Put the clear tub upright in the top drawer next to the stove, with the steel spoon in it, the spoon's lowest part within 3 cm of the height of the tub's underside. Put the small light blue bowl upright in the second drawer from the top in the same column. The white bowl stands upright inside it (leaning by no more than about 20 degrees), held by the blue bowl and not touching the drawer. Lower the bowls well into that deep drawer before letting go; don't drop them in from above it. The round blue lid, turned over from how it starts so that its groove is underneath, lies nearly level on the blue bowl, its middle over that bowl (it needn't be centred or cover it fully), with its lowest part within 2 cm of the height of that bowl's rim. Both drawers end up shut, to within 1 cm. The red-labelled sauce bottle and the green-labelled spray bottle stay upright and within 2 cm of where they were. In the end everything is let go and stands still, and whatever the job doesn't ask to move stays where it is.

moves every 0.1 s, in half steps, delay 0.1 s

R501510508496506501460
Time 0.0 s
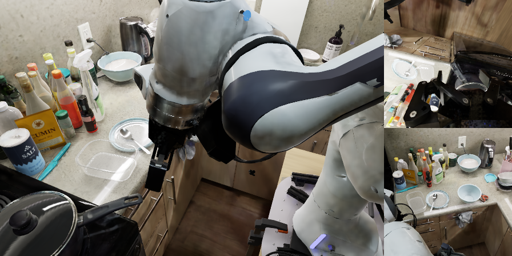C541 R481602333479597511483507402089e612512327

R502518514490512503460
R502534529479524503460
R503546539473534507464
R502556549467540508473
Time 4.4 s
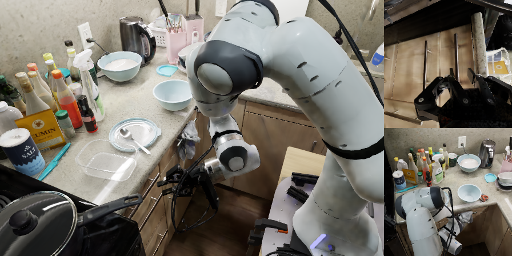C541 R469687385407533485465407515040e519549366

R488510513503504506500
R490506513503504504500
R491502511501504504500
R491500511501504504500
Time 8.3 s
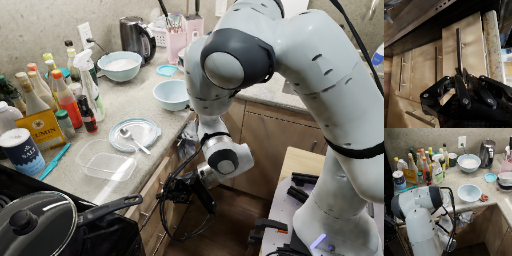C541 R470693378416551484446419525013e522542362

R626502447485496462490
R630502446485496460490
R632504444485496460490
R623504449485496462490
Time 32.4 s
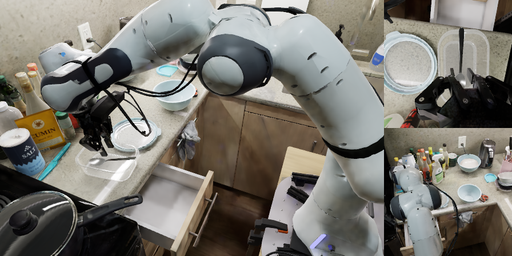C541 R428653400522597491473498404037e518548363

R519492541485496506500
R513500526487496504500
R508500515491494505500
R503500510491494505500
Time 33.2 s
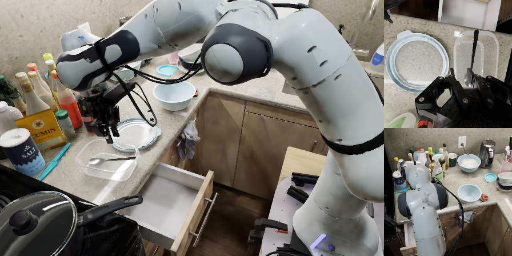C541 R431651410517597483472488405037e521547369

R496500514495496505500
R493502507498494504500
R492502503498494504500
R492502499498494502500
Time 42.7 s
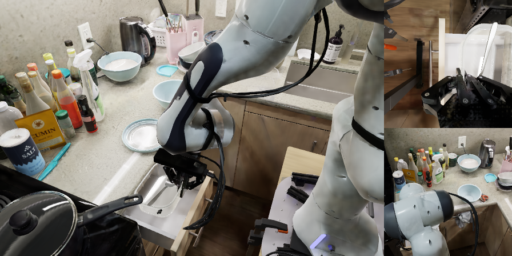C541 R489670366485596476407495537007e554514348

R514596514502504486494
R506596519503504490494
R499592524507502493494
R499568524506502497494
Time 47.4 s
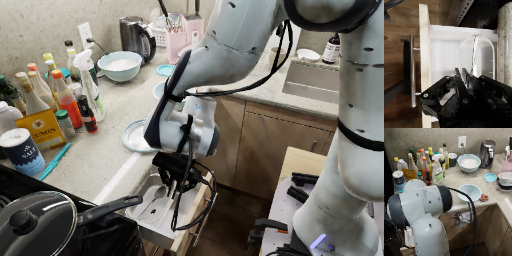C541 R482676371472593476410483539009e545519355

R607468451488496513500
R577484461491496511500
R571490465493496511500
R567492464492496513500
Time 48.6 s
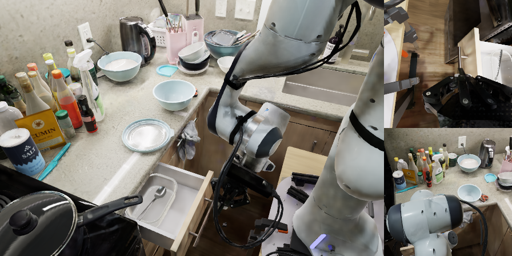C541 R517675354457583465412471538000e562511351

R499590506
R490598515499500504500
R486606518501500504500
R475590523503500506500
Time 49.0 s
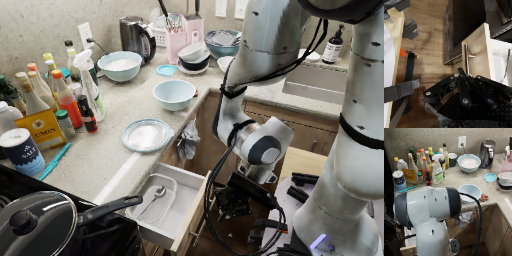C541 R518686353453581465414466538000e549519361

R468574526503500506500
R462554531503500506500
R456536533505500507500
R453524534505502509500
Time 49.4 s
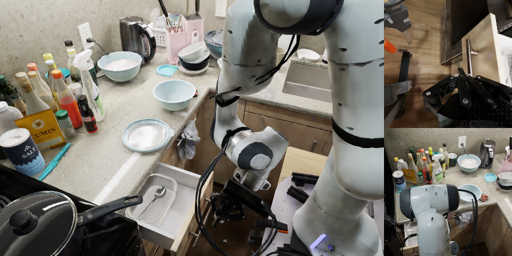C541 R513692355450580466415462537000e541525366

R453518534505502509500
R439518539506502513500
R417518548508502517500
R396518557511502524500
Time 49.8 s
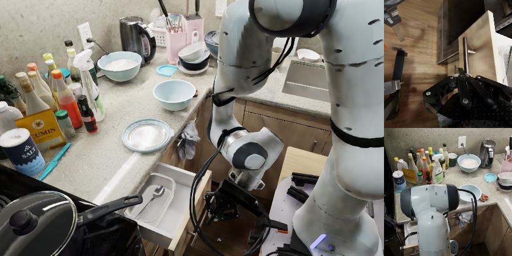C541 R509693356447579467416459536000e539527367

R383518562513502528500
R398518556511502526500
R398518558513502528500
R398518558514502532500
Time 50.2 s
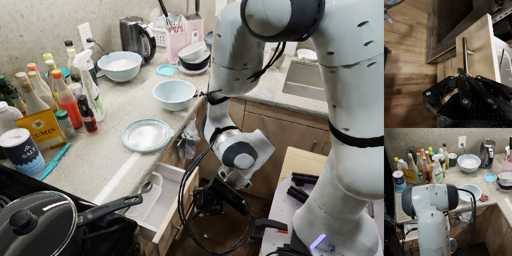C541 R497693362438573471422447533000e537529369

R411518551512502530500
R404518554514502532500
R400520556516502532500
R411520551514502530500
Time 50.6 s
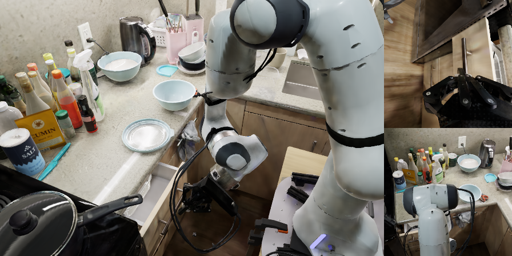C541 R485693367428565476431434530000e534534372

R406520555514502530500
R402520556514502532500
R417520550513502528500
R415520552509500521500
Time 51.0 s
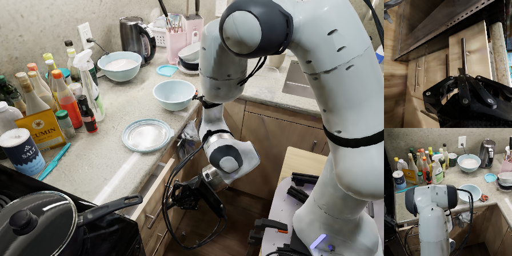C541 R474693371419555480441423526000e530539374

R413520551506500513500
R417518550503500506500
R420518546
R426518541
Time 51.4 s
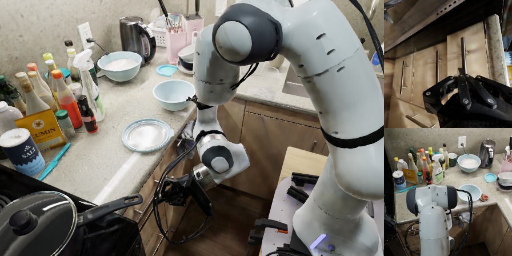C541 R464693376415549482447418523000e528543376

R431520536
R448522528
R463522520
R470518516
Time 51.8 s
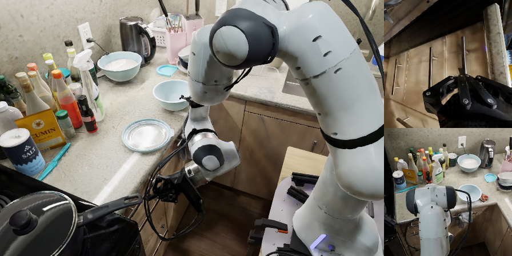C541 R458694380415549482448418522000e526544376

R472518517
R487520508
R504522501
R530530488498502498538
R555538477498502498538
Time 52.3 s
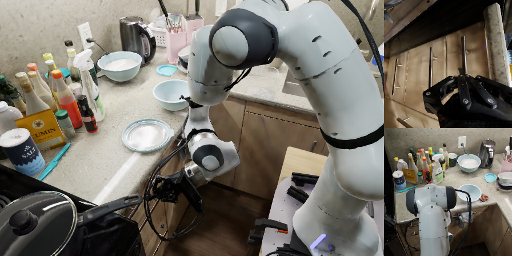C541 R458694380415549482448418522002e526545376

R560538475498502500535e497522522
R555560479498502500526e488546529
R546578486500502500518
R534582488500502500510
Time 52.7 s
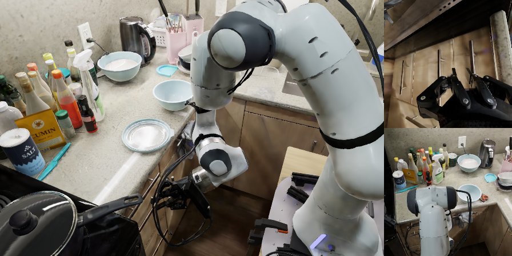C541 R465698376415550482447418523033e526547377

R511584493
R488580500500502498500
R473574507
R469566506502502498500
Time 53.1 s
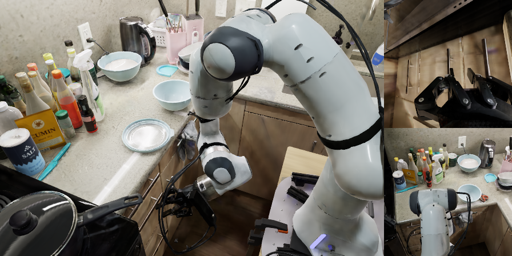C541 R468706375415550483448418524039e523554380

R476558501
R482556500
R486552498
R486550498
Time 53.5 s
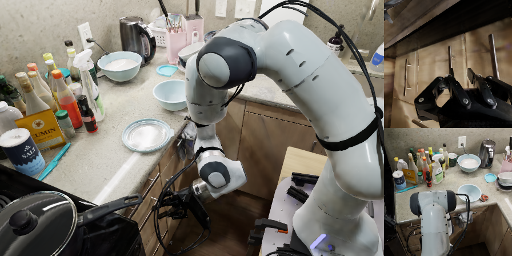C541 R464710376414549485449417524039e521559381

R486548498
R488548498
R488548498501500494500
R492544497
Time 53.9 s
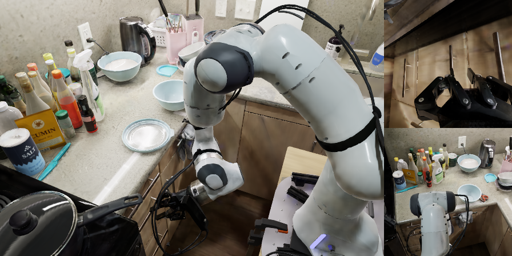C541 R462713376414548485449417524039e520562381

R497540496501500494500
R501536496501498494500
R502532496501498494500
R502532496501498494500
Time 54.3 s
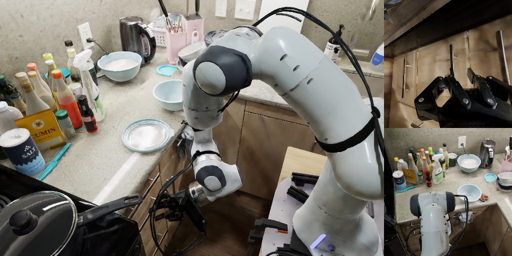C541 R461714376414548486450417524039e519563381

R502530496501498494500
R502528496
R501520496
R500512498
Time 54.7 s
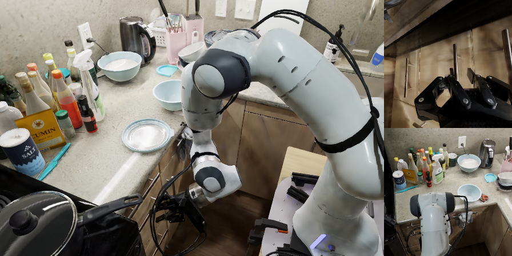C541 R461717376415550485448418523039e519565381

R498504500
hold
R500496502
R502496500
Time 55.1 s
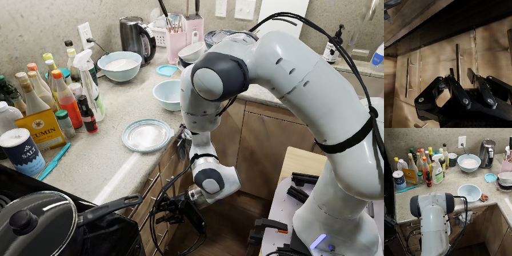C541 R461718376415551485447418523039e518566381

R502496500
R502496500
R502496500
R502496500
R502496500
R502496500
R502496500
R502496500
R502496500
R502496500
R502496500
R502496500
R486504498
R470512496
R458520495
R450530494
R449538492
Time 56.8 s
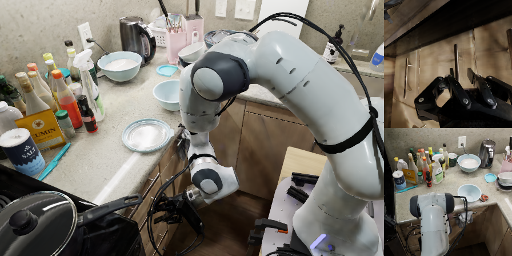C541 R458718375415550486448418523039e518566380

R449546492
R463544493
R474538495
R486532498
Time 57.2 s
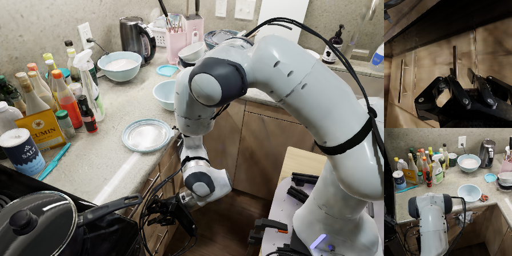C541 R452720374415550485448418522039e516569379

R490526501
R492524501498502500462
R490522501498502500462
R492520499498500500465
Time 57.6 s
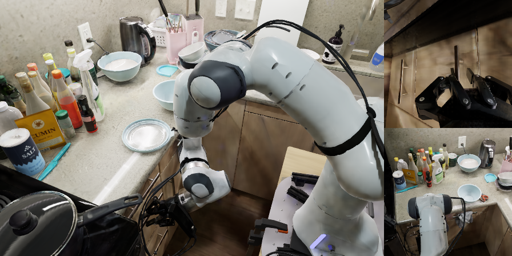C541 R452721374415550486448418522031e516570379

R494516497498500500475
R494508499498500500483
R496502499498500500488
R517502490497500492488
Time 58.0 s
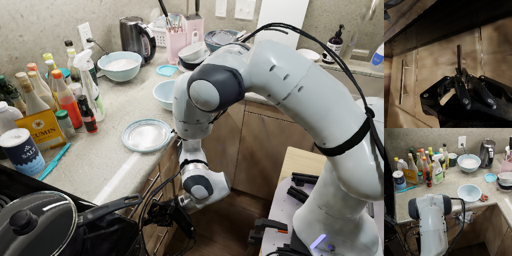C541 R452723374415551486447418523013e515571379

R539502481494502485488
R568502470491502475490
R596502458490504466490
R604502455490502466490
R624502447491502463490
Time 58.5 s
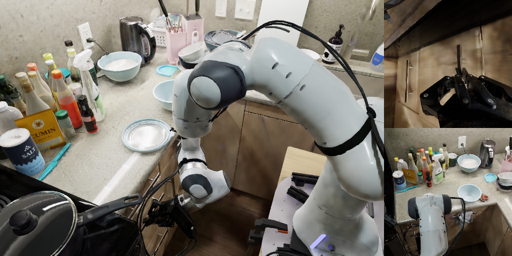C541 R454723373418556486443422526013e516569378

R634502442489502460490
R626502445491500463490
R632502442489500462490
R637502441489502460490
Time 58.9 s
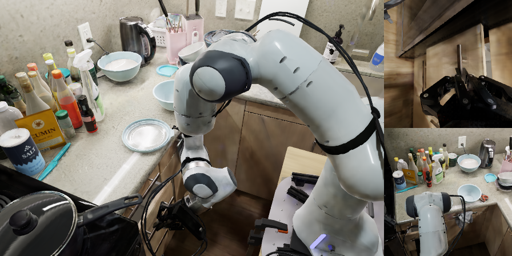C541 R465723369426566485433432529013e517563376

R624502447490502465490
R630502444489502462490
R634502442489500462490
R624502447490500466490
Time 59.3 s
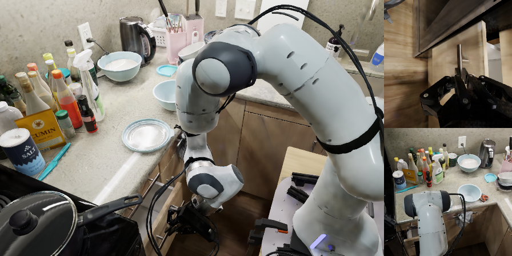C541 R478723363437575483424444534013e518558375

R630502444490500465490
R634502442490500465490
R615504452492500471490
R621504449492500469490
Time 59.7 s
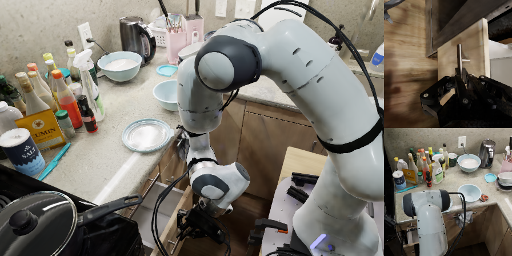C541 R487723359445581481419453536013e518556374

R628504446490500468490
R609504453493500473490
R619504451492498471490e495492479
R624504447492498471490
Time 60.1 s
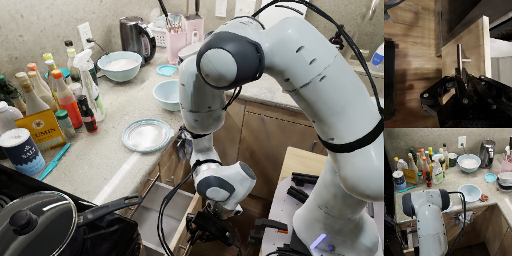C541 R497723355452585479416462538013e519554373

R611504454493498473490
R611504454493498475490
R606504455493498475490
R598504458493498477490
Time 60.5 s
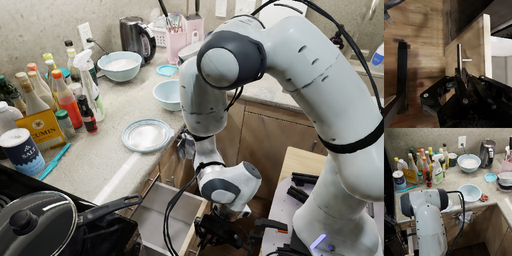C541 R506723351460589477413470539013e518553371

R583504464494498481490
R568504470496498485490e492502485
R557504477496498487490e492504485
R549504480497498490490
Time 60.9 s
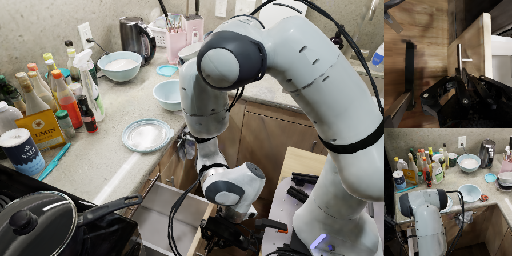C541 R511723349464590476412475539013e518553370

R536504484497498490490
R528504487497498492490
R521504491497498492490
R517504494497498492490
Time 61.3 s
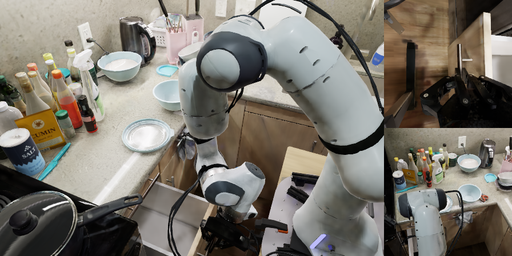C541 R511723349465591476411476540013e518553369

R511504495497496494490
R506504499497496494490
R500504500497496496490
R498504502
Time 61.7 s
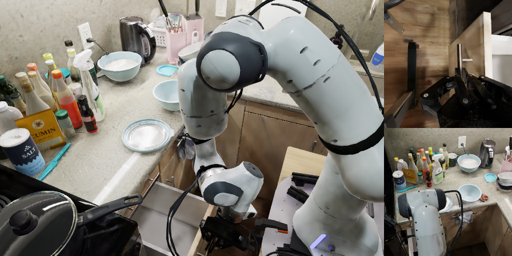C541 R511723349466591476411478540013e518553369

R498504502496498498514
R498504502498498498512
R498504502498498500512e495502493
hold
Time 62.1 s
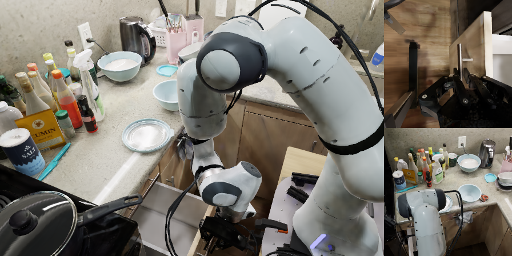C541 R512723349468592476411479540023e517553368

R496500503
R495498505
R495498505
R495498505
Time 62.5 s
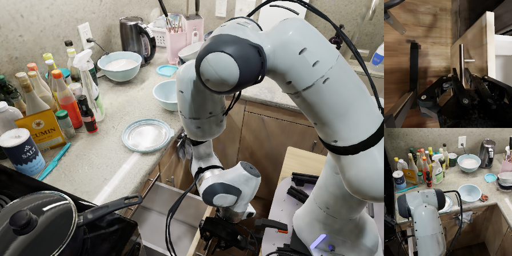C541 R512724349469591475410480539025e517553368

R496498503
R498498504
R498498504
R498496502
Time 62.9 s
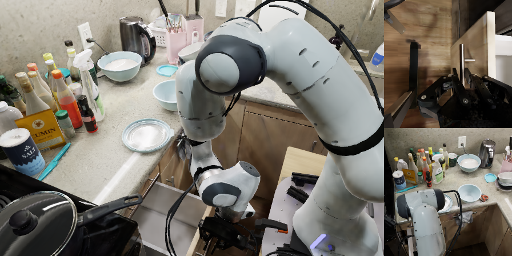C541 R511724349469591475410480539025e517553368

R500496502
hold
hold
hold
hold
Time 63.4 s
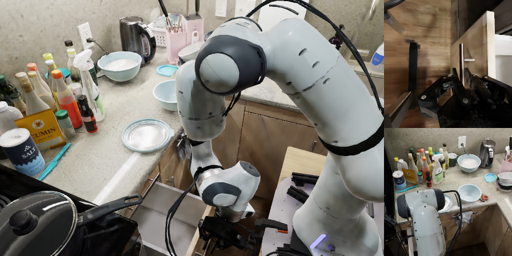C541 R511724349468591475410479539025e518552367

R502496500
R502472500
R504448501
R504402502
R506364503
R500338516496498499506
R494324530494496501506
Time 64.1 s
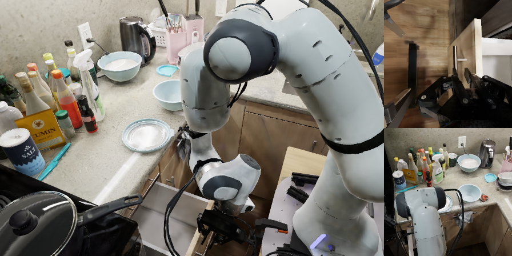C541 R509712350467591474411479540026e525542367

R481330554490496503500
R475340573489496505500
R475354586489498505500e641390467
R479364588489500505500
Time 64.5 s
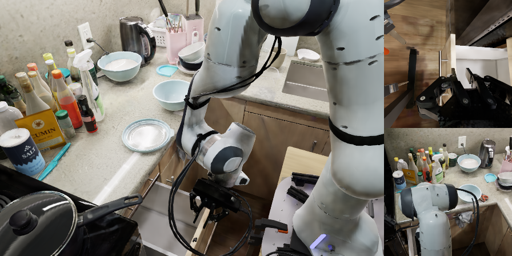C541 R502690361465587466410479539031e542525366

R487376589490502503500
R494384594490506503500
R511406592494510499500
R521426585498512500500
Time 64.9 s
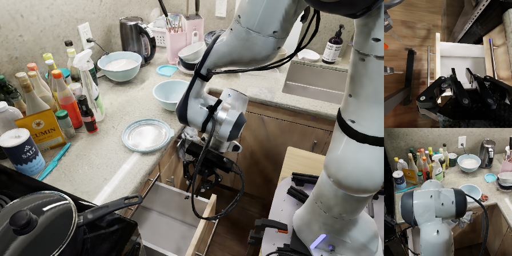C541 R497673378463586464411479541031e556515362

R525444576498512498500
R522462547498508498500
R524470549500508498500
R523472559502510496500
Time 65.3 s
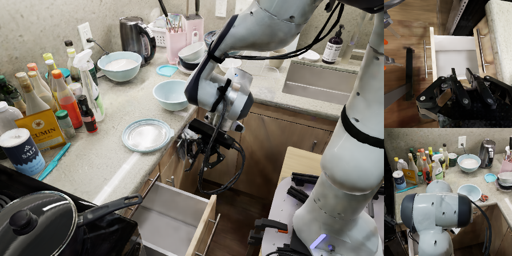C541 R500666388462586467414480546031e563512360

R527472572502514496500
R519474561502510498500
R518474565502512498500
R520474569502512496500
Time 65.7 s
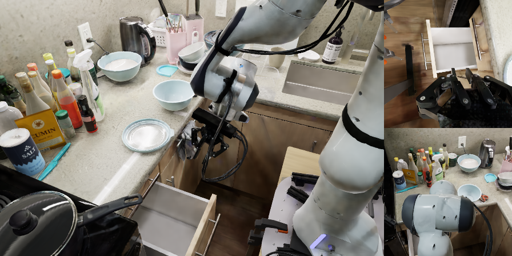C541 R504663399462588472417481552031e566511359

R522472579504514497500
R516476563502510498500
R518476565504510499500
R520476569504512497500
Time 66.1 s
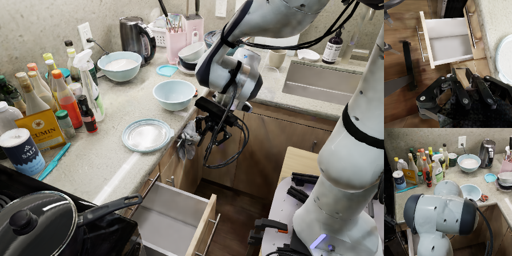C541 R507660409462590477420481556031e568511360

R522474579504514497500
R516478565502510496500
R518478569504510497500
R519478573504512497500
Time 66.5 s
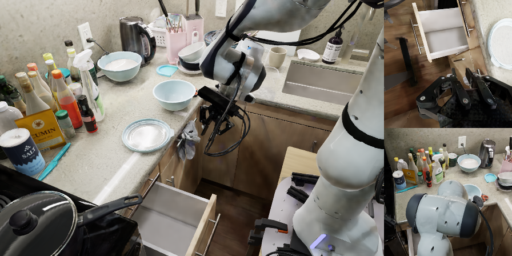C541 R511656421463591483424481562031e570511361

R520476581504514497500
R518482567502510496500
R517482571502510496500
R519484573502510496500
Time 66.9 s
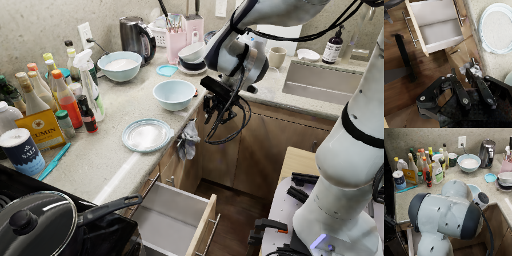C541 R514653431464593488427480566031e571511361

R520484583504512497500
R516492568502510496500
R517494573502510496500
R519496577503512494500
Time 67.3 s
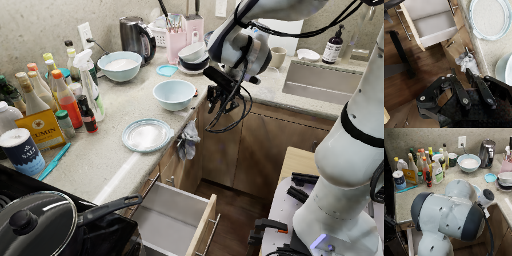C541 R517649442465593494432479570031e572511363

R521494589505514495500
R515498574502510496500
R516500579504510497500
R518502583505512495500
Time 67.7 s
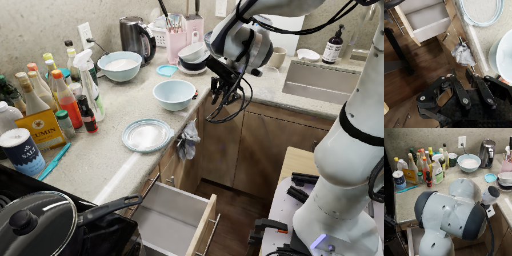C541 R521646453466594499437478574031e572512365

R522500594507514495500
R516502579505510495500
R518504583507512495500
R519504587507512495500
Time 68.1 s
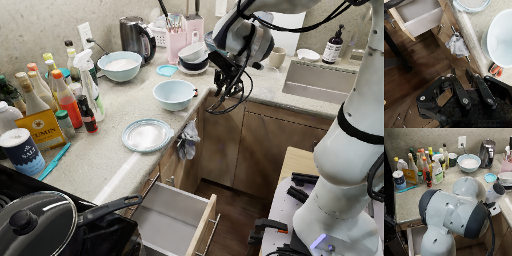C541 R525644464468595505442477578031e571513369

R522504598509514495500
R518506581507512495500
R518508583507512495500
R519508589507514495500
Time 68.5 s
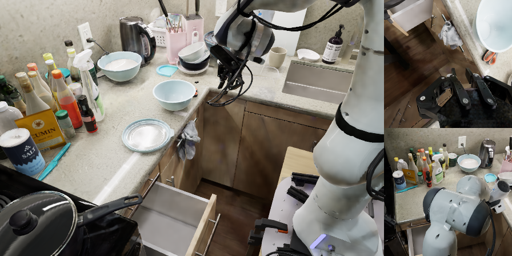C541 R529642476471595511448474581031e570515373

R522506600509516495500
R518508583506512497500
R519512585508512497500
R521512589509514495500
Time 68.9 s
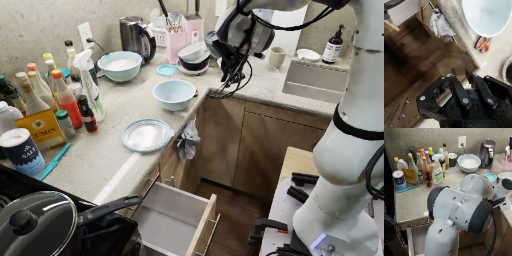C541 R532641486473595517454472584031e568517377

R524510600511516495500
R516512583509512495500
R517514587509512495500
R519514591509514495500
